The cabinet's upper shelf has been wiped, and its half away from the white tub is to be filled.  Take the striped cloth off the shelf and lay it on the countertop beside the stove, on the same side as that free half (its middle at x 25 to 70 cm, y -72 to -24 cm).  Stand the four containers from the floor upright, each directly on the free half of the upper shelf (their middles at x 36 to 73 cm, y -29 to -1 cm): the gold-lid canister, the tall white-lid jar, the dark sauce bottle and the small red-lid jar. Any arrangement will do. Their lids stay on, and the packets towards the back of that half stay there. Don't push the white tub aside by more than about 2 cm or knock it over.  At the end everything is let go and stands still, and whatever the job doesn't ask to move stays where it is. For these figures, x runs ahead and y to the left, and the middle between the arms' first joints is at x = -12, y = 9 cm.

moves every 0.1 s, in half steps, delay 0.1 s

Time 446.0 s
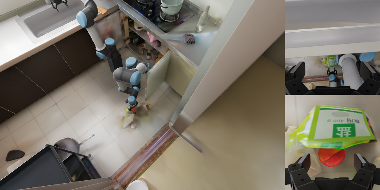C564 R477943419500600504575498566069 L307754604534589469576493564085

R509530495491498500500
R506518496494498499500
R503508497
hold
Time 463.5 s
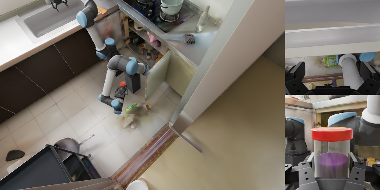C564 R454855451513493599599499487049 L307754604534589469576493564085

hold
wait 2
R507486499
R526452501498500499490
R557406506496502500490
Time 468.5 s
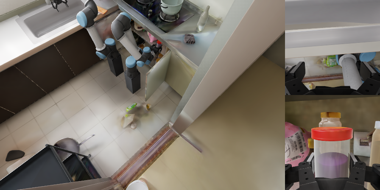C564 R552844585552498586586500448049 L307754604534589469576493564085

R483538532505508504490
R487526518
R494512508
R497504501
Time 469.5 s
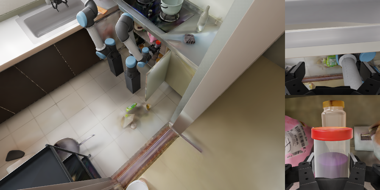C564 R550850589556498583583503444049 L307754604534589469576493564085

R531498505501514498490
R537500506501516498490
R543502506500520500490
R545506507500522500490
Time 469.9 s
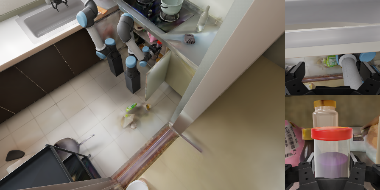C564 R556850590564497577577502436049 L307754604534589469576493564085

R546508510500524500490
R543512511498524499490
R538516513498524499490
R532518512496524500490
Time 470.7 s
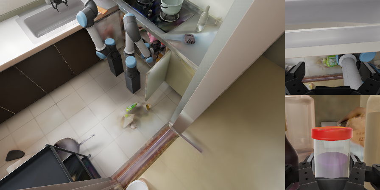C564 R567856594583500556556501417049 L307754604534589469576493564085

R506508505498508499490
R504502502
hold
R502496501
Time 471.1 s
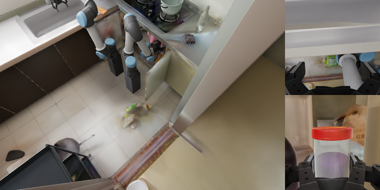C564 R568858594585500553553500415049 L307754604534589469576493564085

hold
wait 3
R502498501500500500517
R502498501500500500517
R500500500500500500517
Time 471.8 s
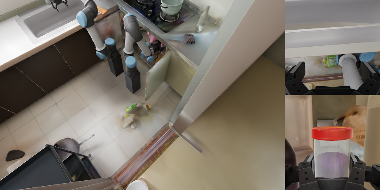C564 R568857594585500553553500415054 L307754604534589469576493564085

R500500500500500500512
hold
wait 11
R496502498499496502500
R495502496499492502500
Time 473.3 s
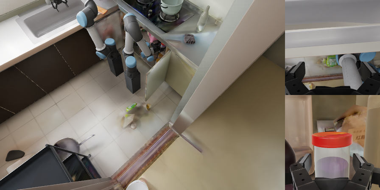C564 R568857594585500553553500415065 L307754604534589469576493564085

R493502492499488502500
R491502491499484502500
R485502489498482504500
R482500487498480504500
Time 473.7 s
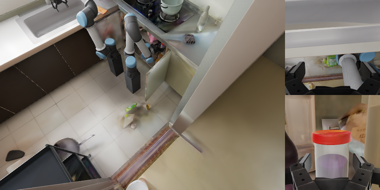C564 R566858593579502561561500421065 L307754604534589469576493564085

R475500487500478504500
R469500486501478503500
R464498486503478503500
R460496487503478503500
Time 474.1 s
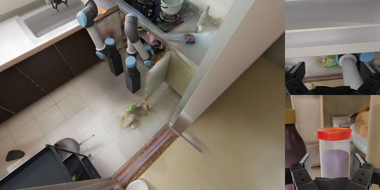C564 R561858591570504572572502430065 L307754604534589469576493564085

R459494488503476503500
R458494490503478503500
R460492491504480502500
R462492492505484502500
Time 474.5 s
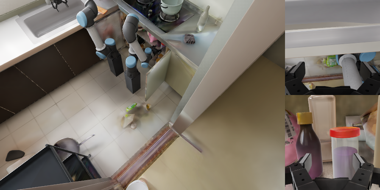C564 R553857589559504581581506441065 L307754604534589469576493564085

R468494494504486502500
R476496496504490502500
R486496498500494500500
R495498498
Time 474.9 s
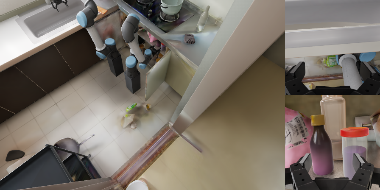C564 R548856588553502585585508447065 L307754604534589469576493564085

hold
hold
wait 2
R501492498501498498500
R501476492502494495500
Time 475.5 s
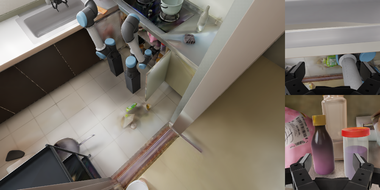C564 R548856588552503585585507448065 L307754604534589469576493564085

R499456482500488491500
R495440472499484488500
R487428466495480487500
R475426463495480487500
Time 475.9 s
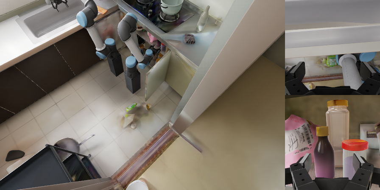C564 R547846584544500590590502456065 L307754604534589469576493564085

R468432464492480488500
R464442468491482490500
R467456476490484493500
R476472485493490497500
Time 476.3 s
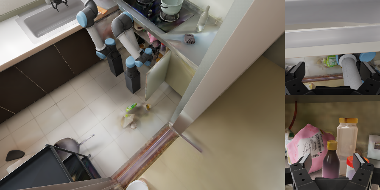C564 R541835578533502594594494467065 L307754604534589469576493564085

R490488493
hold
hold
hold
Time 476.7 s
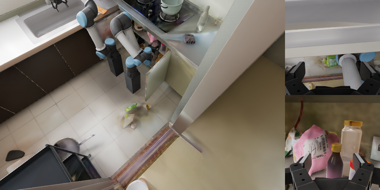C564 R539834577531503595595493469065 L307754604534589469576493564085

hold
hold
hold
hold
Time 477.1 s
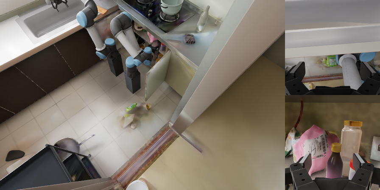C564 R539834577531503595595493469065 L307754604534589469576493564085

hold
hold
hold
hold
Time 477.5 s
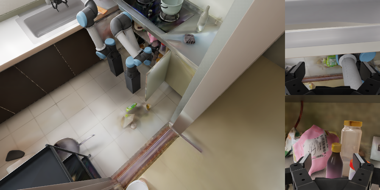C564 R539834577531503595595493469065 L307754604534589469576493564085

hold
hold
hold
hold
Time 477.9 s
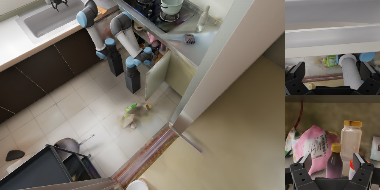C564 R539834577531503595595493469065 L307754604534589469576493564085

done
